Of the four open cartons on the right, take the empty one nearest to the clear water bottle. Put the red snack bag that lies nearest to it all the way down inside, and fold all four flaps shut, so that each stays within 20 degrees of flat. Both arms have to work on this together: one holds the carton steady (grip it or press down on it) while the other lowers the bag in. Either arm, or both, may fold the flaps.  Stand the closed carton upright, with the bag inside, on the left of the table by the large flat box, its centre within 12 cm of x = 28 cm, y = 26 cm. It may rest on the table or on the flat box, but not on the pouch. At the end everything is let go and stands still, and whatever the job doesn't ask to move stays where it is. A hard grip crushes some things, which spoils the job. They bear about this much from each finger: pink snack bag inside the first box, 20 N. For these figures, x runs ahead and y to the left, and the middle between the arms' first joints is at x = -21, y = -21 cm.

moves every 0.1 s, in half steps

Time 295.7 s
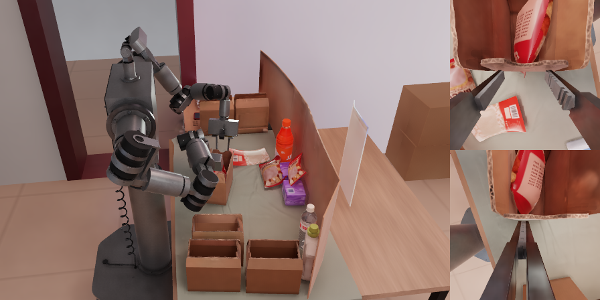C534 R480789621507594533598499482000e483726533 L496788674495595469401500515050e449738731

R503510523 L495510477
R502508527 L496510473
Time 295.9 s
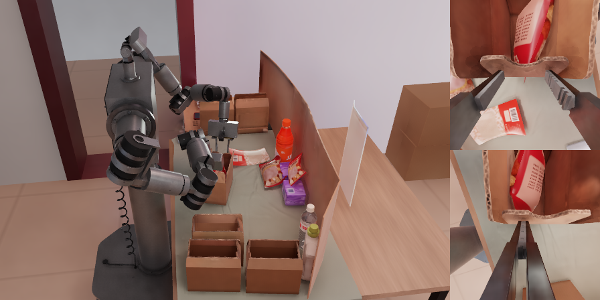C534 R481790624508594533598498482000e483726535 L496789672495595469401500515050e449738730

R503508523 L496508475
R501512522 L497512477
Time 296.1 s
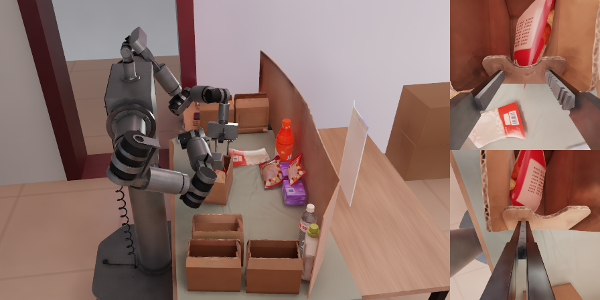C534 R481791626507594533598498482000e482725537 L495790669495595469401500515050e449739728

R503514523 L497516479
R503514523e499486520 L495516477
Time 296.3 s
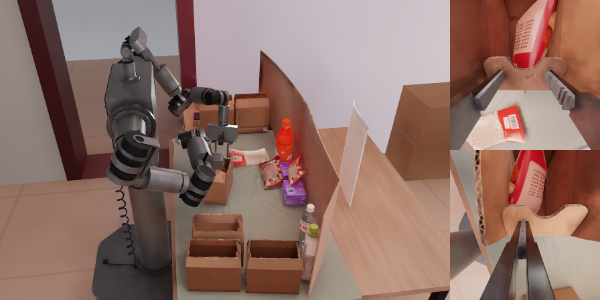C534 R481793628507594533598499482000e481725539 L495792667495595469401500515050e449740726

R500510514e504484513 L496510485
R502510512 L498510490
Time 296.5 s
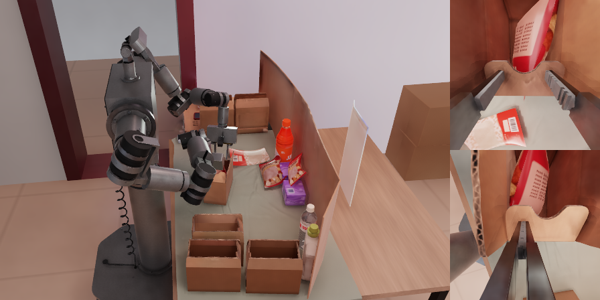C534 R481794630507594533598499482000e481724541 L495793665495595469401500515050e449740725

R502516514 L498516486
R500514512 L498516488
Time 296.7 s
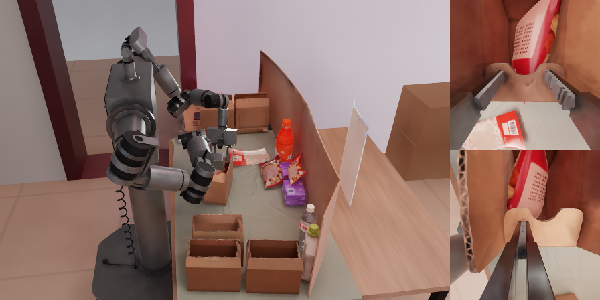C534 R482796631507594533598498482000e480724542 L494795664495595469401500515050e449741724

R501510506 L499514494
R522470499 L484466483
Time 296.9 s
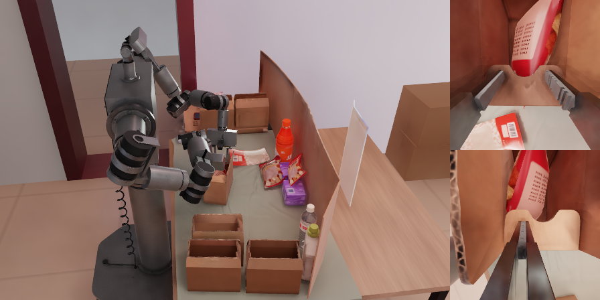C534 R482795632507594533598499482000e481723543 L493795663495595469401500514050e449741723

R541432494 L470420471e510494475
R560420491 L461408462e513492470
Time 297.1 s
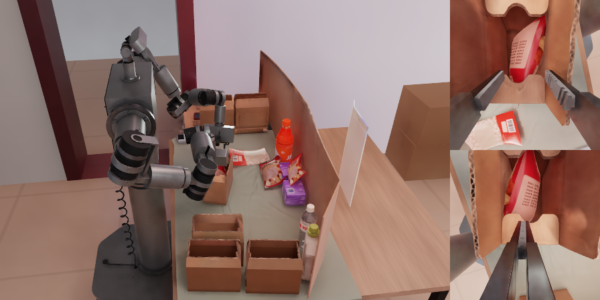C534 R487788631507594533598499483000e483719542 L490786659495595469401500514050e450740721

R566426490e532446491 L454416459
R554434490500518500500 L451436462506502499500
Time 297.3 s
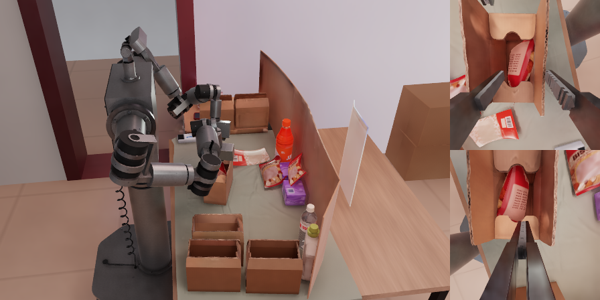C534 R494780630508594533598499480000e486713541 L484777655495595470401500514050e451739717

R540440490500532500500 L449454466512502498500
R521466493500518500500 L471474479506500499500e518482489
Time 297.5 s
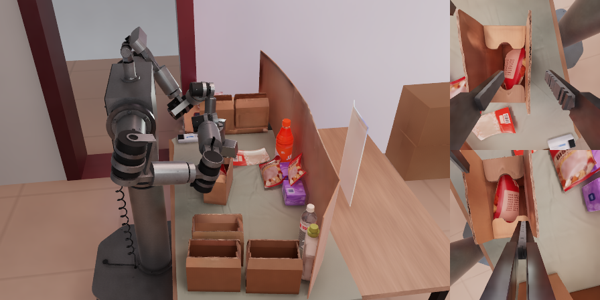C534 R497774629511594532595499470000e488711541 L480773651495596473401499515050e453738714

R506490499e498506500 L493494495e513486510
Re496510501
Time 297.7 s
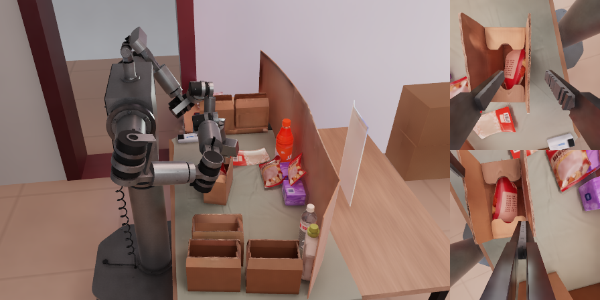C534 R498774629511594532595499469000e488711541 L480772652496596474401500515050e454736715

hold
hold
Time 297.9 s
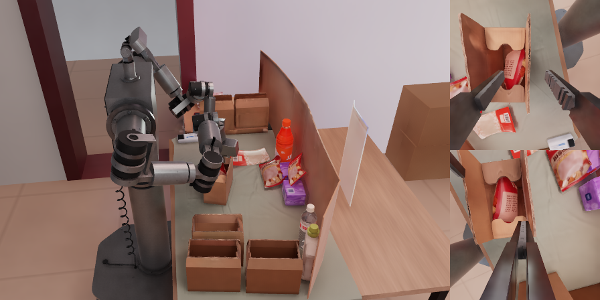C534 R498774629511594532595499469000e488711541 L480772652496596474401500515050e454736715

hold
R510508498500506500500 L500508500500500500484
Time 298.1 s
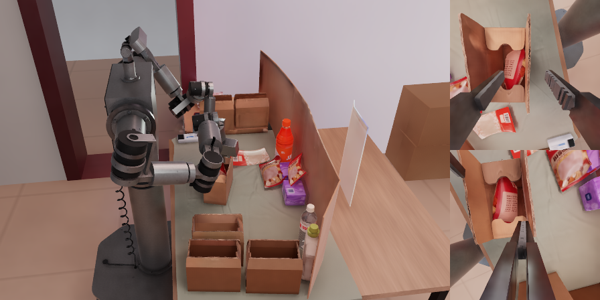C534 R498774629511594532595499468000e487711541 L479772651496596474401500515045e454737715

R519516497500510500500 L500518500500500500484
R521518495500512500500 L500522502500500500494
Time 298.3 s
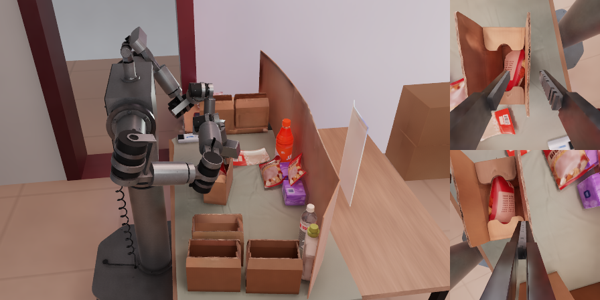C534 R500776628513594531594499465000e487712541 L479774651496596473401500515036e453738715

R521518495500512500500 L498524502
R521518495500510498500e490524500 L498522502
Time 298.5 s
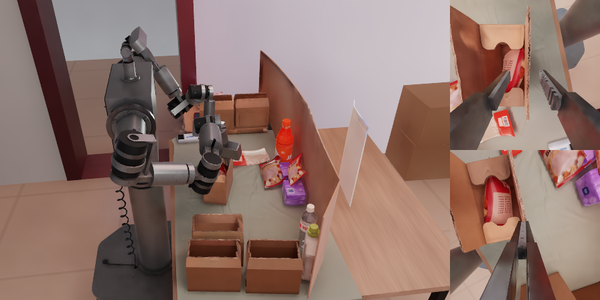C534 R503778628514594531592499461000e487713541 L479777651496596473401500515035e452739716

R521518495500512498500e488526500 L498524502e495506507
R511510496500508500500 L500514500
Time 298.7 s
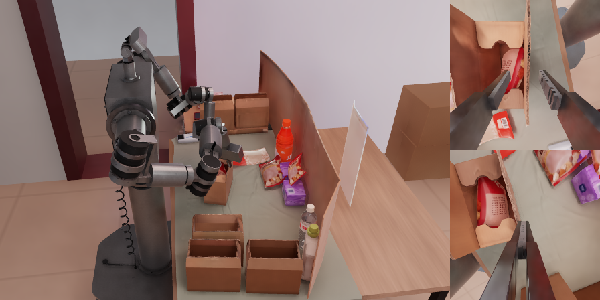C534 R505779627516594530590498457000e486716541 L479779651496596473401500515035e451739717

R509510497 L500516500
R516516498 L500524502
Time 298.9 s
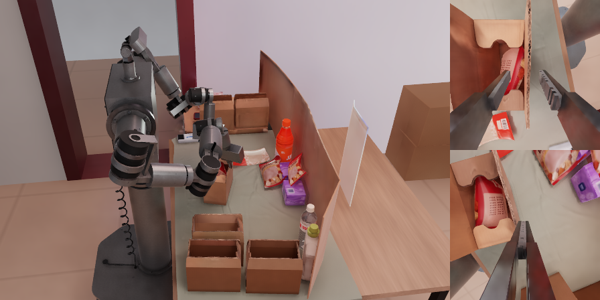C534 R506780627516594530590498456000e485716541 L479781651496596473401500515035e451740717

R517518496 L498528502
R517518496 L498528502e479520491
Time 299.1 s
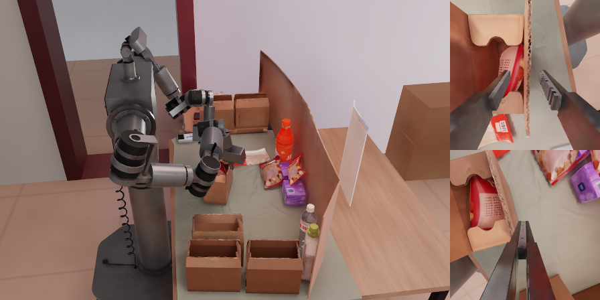C534 R508782627516594530590498457000e485717541 L479784652496596473401500515035e449741717

R517516496 L498526502500502500500e477522488
R506520499 L498528502
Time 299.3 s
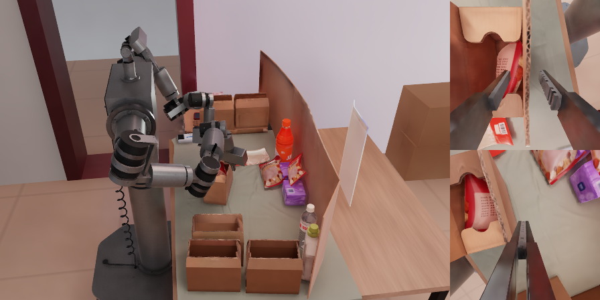C534 R509784627516594530590499456000e485717541 L478787652496596474401500516035e447744716

R498524502 L498528502
R496524501 L498526502
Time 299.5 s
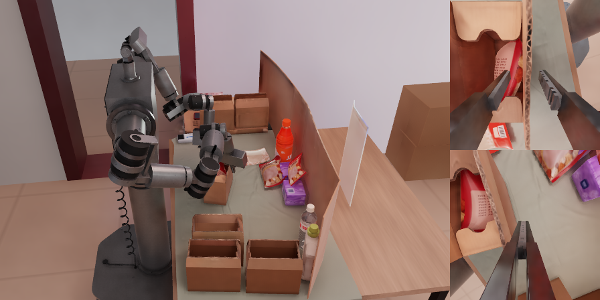C534 R509787627516594530590499456000e484718541 L478790652496596473401500516035e446745716

R498518500 L498522502e480518487
R488510502 L498520500e478518483
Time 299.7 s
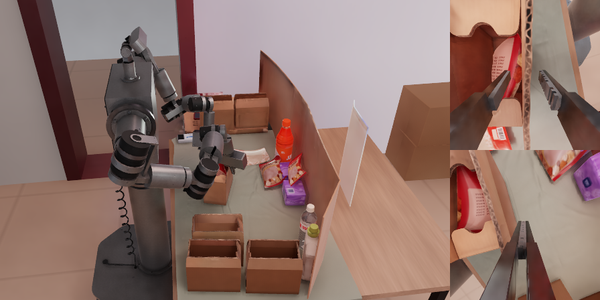C534 R509788627516594530590499456000e484719541 L478792652496596474401500516035e444747716

R475504504 L498520500
R471504504 L500522502
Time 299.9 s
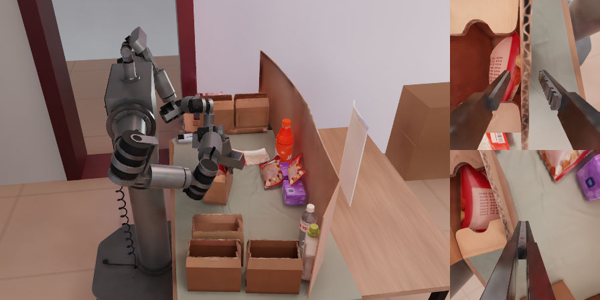C534 R506789627516594530590499456000e483720541 L478794652495596473401500516035e442748715

R473504504 L500522502
R473504504 L498520502e482514487
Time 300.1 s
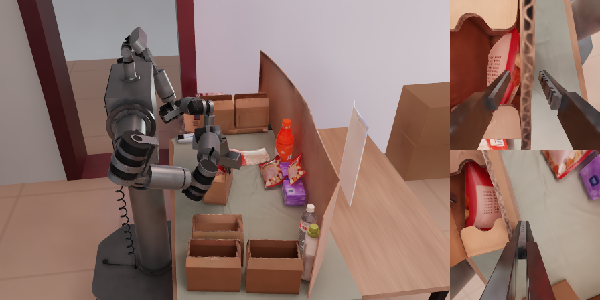C534 R503789628516594530590499456000e483721541 L478796652496596473401500516035e441749715

R473504502 L498518500e480516483
R473506504 L498518500
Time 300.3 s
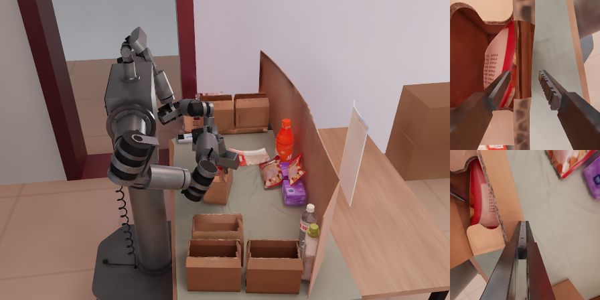C534 R500790628516594530590499456000e482722541 L478799652495596474401500516035e439750714

R473508504 L498518502
R473508504 L500518502
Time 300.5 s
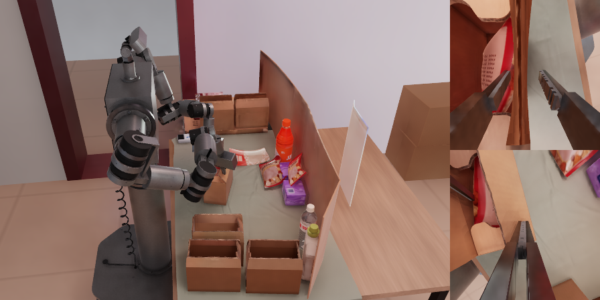C534 R498790629516594530590499456000e481723541 L478800652496596473401500516035e438751714

R475510504 L500510500500500500465
R477514505 L500502500500500500465e490506486
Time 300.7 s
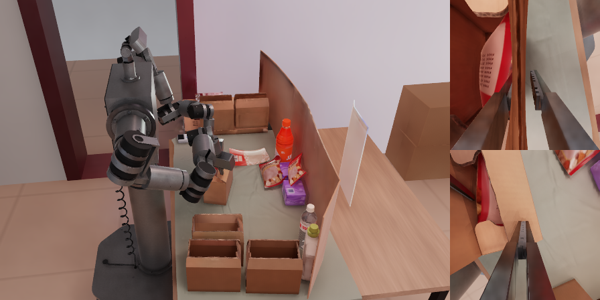C534 R495792629516594530590499456000e481724542 L478801652496596473401500516009e438751714

R479514503 L500502500502500500486e490508484
R484514502
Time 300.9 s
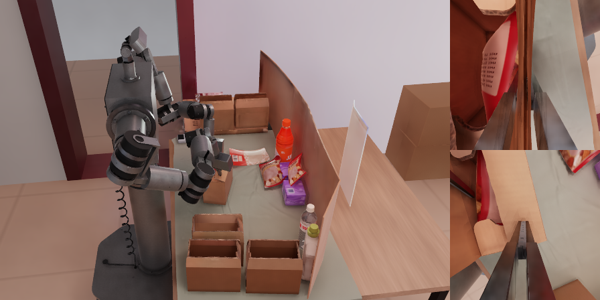C534 R493793629516594530590498456000e480725542 L478801652496596474401500516004e437752712

R486514502
R490512502
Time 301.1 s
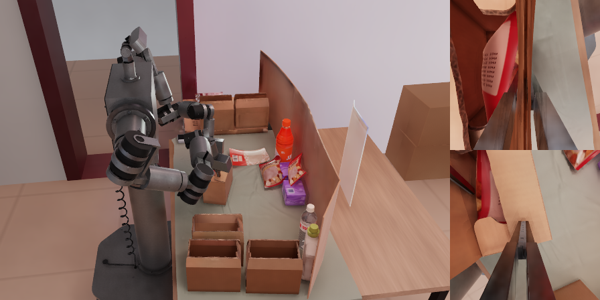C534 R492795629516594530590498456000e479726542 L478801652496596474401500516004e437752712

R494508501
R502460490 L499472504
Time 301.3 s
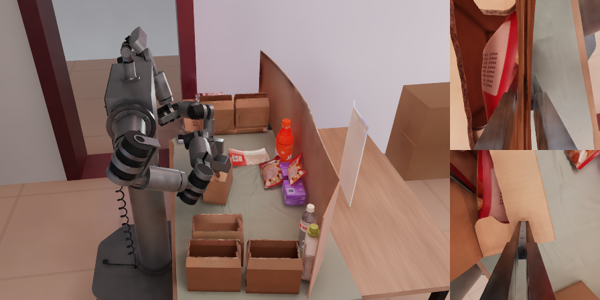C534 R491793629516594530590499457000e479725542 L478800653495597474401499516004e437751712

R509414479 L499444506
R521400467500500500539 L499432508
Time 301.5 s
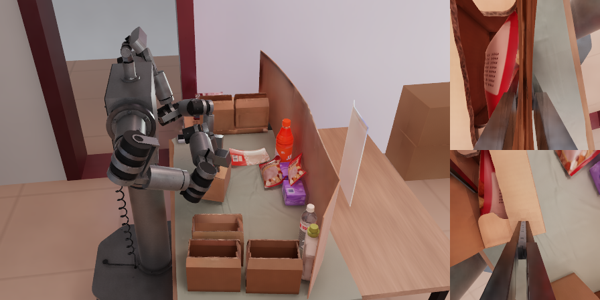C534 R492784627515594530590499457008e483722540 L477794653495597475401499516004e439750711

R526402460500500500539 L498432512
R531410456500500500523e524480473 L497434520
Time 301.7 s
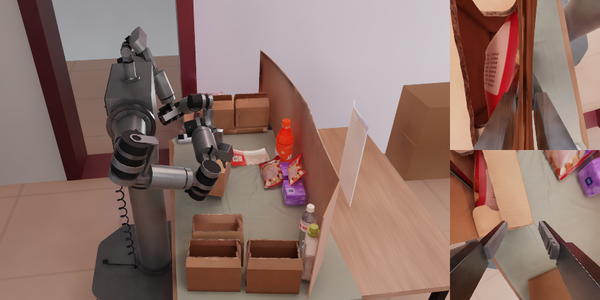C534 R495773622515594531590499457040e486718537 L477787655495597475401499516004e442748712

R533414456e518484476 L499434522e539466534
R518450476 L500462512e531474535
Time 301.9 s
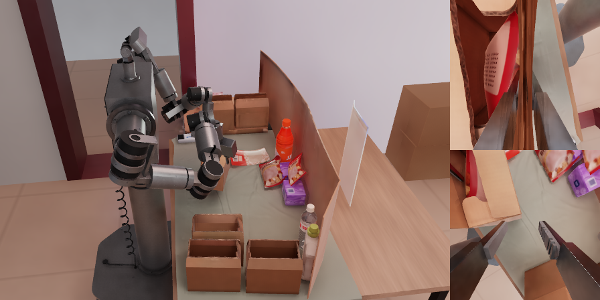C534 R498765618515594531590499457040e488717535 L477780657495596474401499515004e445745714

R505486495 L503490505
L500500500
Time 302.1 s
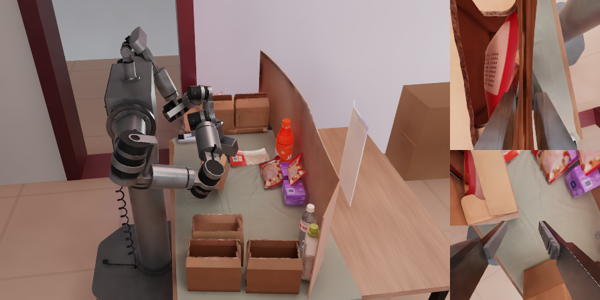C534 R498764618516594531590499457040e488716534 L477780657495597474401499515004e446745715

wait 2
L508498503498496498497e498502502
L530496513496482497497e495504503
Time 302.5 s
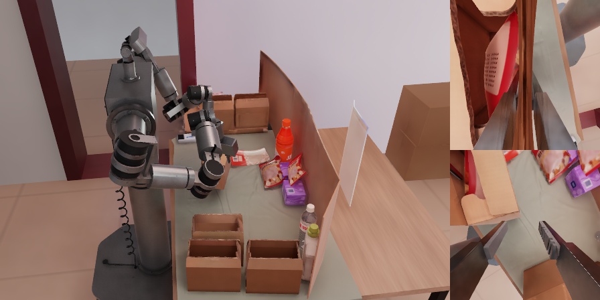C534 R498764618516594531590499457040e488716534 L478779658497596473401500513004e446745715

L558492529495464495497e493504503
L582488549495448493497e490508502
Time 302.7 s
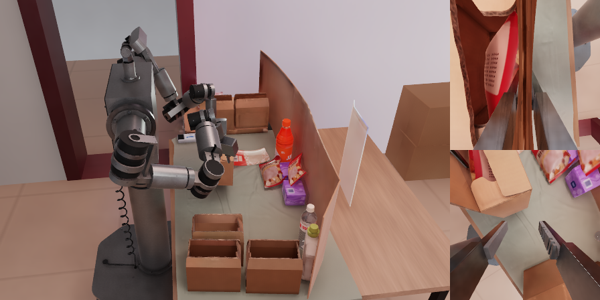C534 R498764618516594531590499457040e488716534 L486778662503596472400503496004e445745716

L594488573493434495497e488510502
L598492600493422495497e483512504
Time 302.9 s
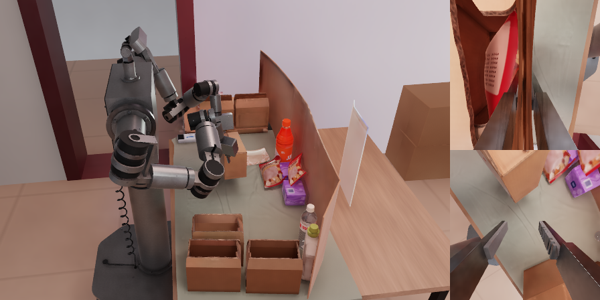C534 R498764618516594531590499457040e488716534 L496777671513595471405504470004e443747716

L590498627494414497497e479514503
L574506649494408499497e478514501
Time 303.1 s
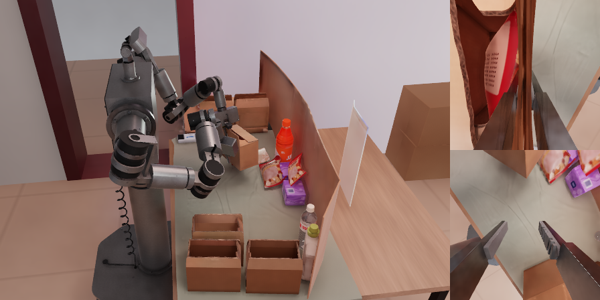C534 R498764618516594531590499457040e488716534 L505777686523594475420504440004e441748716

L552516666494406501497e476514498
L524524674495408503497e474514498
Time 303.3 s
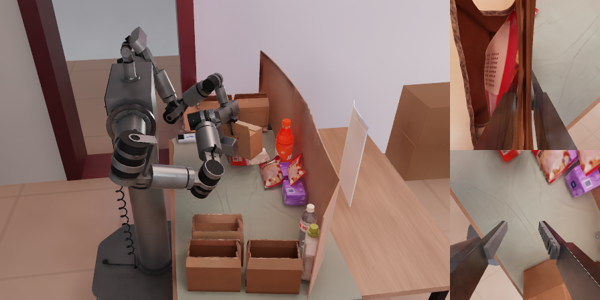C534 R498764618516594531590499457040e488716534 L509779704530594483446502416004e438750716

L494532669497412508497e476512496
L472534658498418510497e479510495
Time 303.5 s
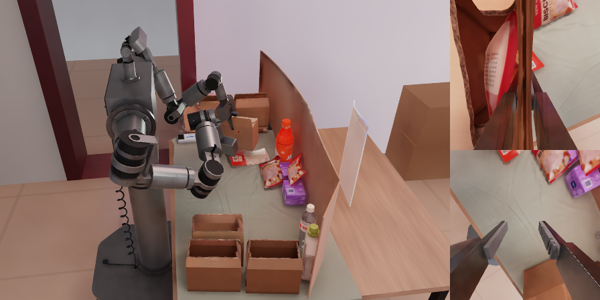C534 R498764618516594531590499457040e488716534 L507783722531595492476500403004e436751716

L457534637500428510497e481510493
L451532610501442508497e483508493
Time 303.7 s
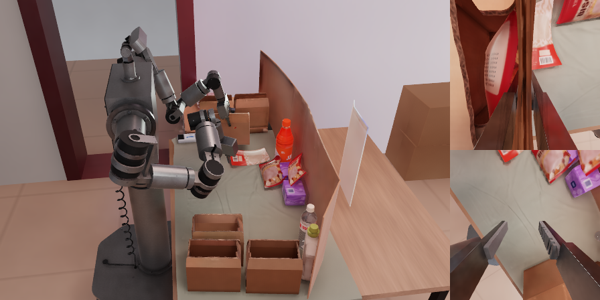C534 R498764618516594531590499457040e488716534 L503786735529596500501499400004e434752715

L458524575501460506497e486506496
L473514544501476504497e492504497
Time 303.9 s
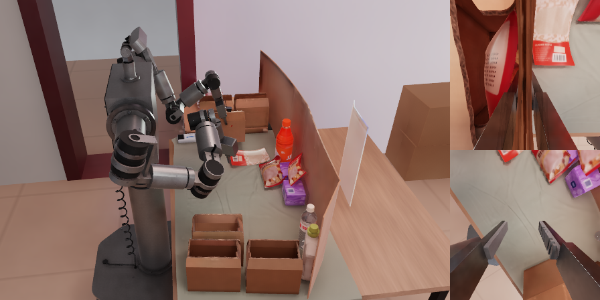C534 R498764618516594531590499457040e488716534 L498789742527596504514500401004e432752715

L489506517500492502497e498502500
hold
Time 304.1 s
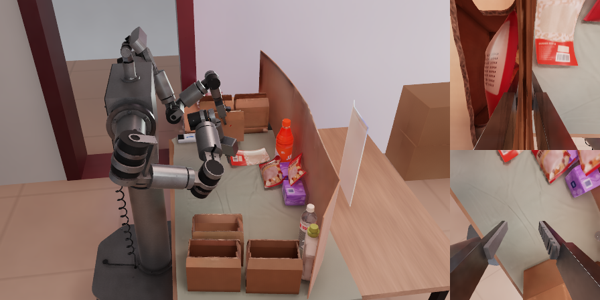C534 R498764618516594531590499457040e488716534 L497789743526597504516500401004e432752715

hold
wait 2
L500512500
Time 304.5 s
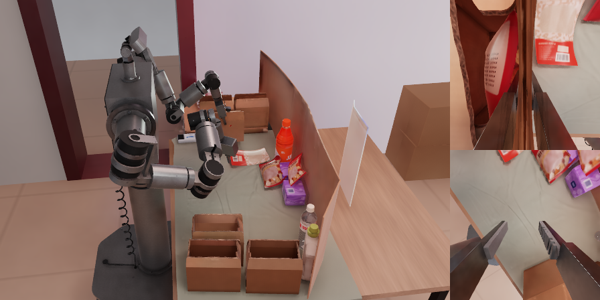C534 R498764618516594531590499457040e488716534 L498789743526596504516500401004e432753715

L500524500
L500528500
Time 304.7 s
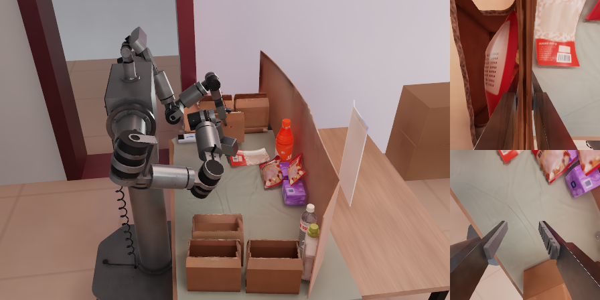C534 R498764618516594531590499457040e488716534 L498792743526596504516500401004e431753715

L500528500500498500497e477512517
L500526500e477512521
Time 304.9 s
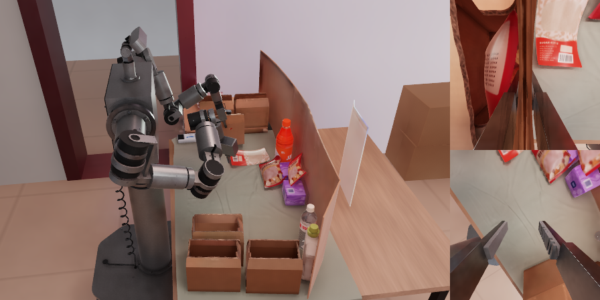C534 R498764618516594531590499457040e488716534 L498795743526596504517499401004e429754716

L498526502
L498526500
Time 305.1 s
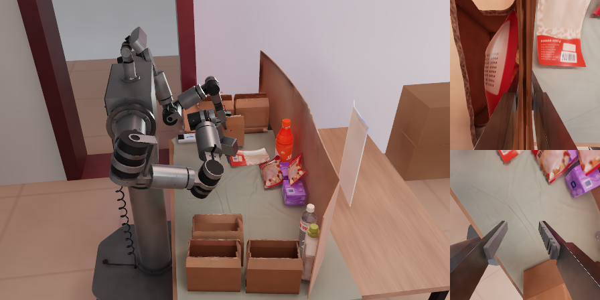C534 R498764618516594531590499457040e488716534 L498798743526596504517500401004e427755717

L500520500
L500512500e487506518
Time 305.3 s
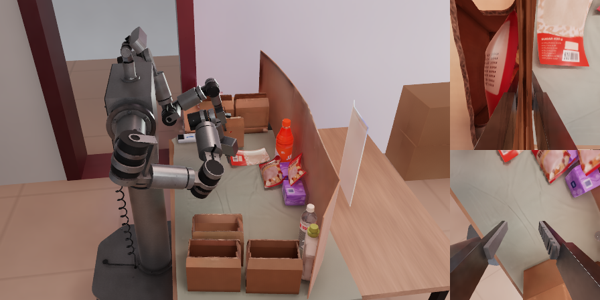C534 R498764618516594531590499457040e488716534 L498800743526596504517499401004e426756717

L500510500e487506522
L500506502502500500525
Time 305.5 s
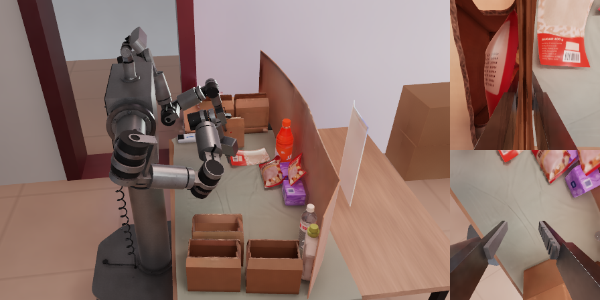C534 R498764618516594531590499457040e488716534 L498800743526596504517500401011e425756720

L500502500500500500525
L500500500500500500510
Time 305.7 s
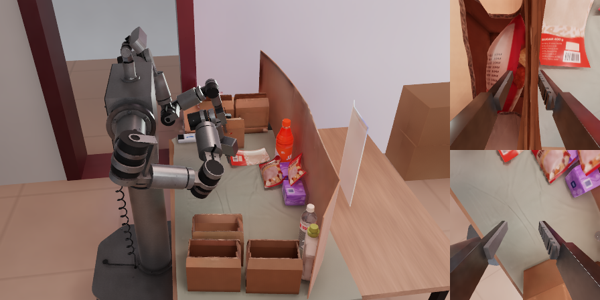C534 R498764618516594531590499457040e488716534 L498800743526596504517500401029e425756720

hold
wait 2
L498474502
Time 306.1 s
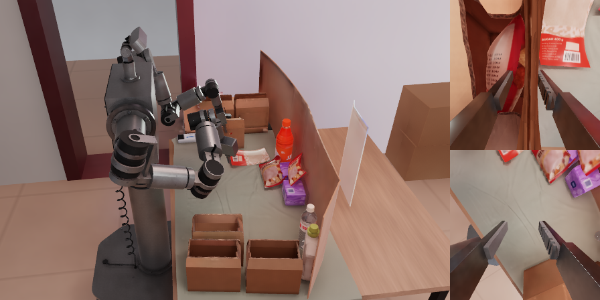C534 R498764618516594531590499457040e488716534 L498800743526596504517500401029e426756720

L498446502
L500438514
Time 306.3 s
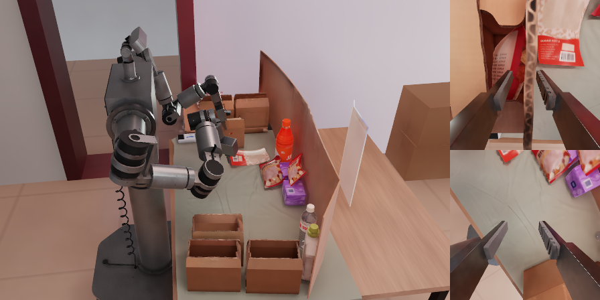C534 R498764618516594531590499457040e488716534 L497794744526596504517500401029e428755720

L498442524
L498466528
